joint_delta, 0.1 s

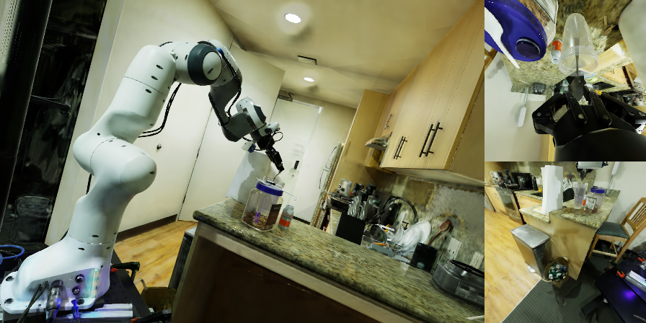R joints 15 10 -2 -102 -51 139 75, 735 88 247, 65 -38 -65, 50 87 0, 32. Camera -218 -674 328, 68 73 -9, 71 -63 30

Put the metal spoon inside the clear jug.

R497524496497491520516468
